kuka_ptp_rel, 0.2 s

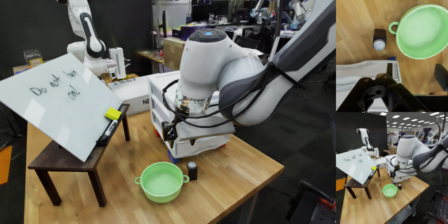R joints -7 4 25 -139 -24 154 68, 517 158 211, 26 -7 -96, 50 86 7, 65. Camera 204 510 594, 63 -60 -49, -70 -71 -4

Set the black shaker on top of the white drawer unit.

PTP_REL {A1 3.26, A2 4.07, A3 -3.83, A4 1.79, A5 -8.05, A6 -1.89, A7 14.40}
GRIP(65.6)
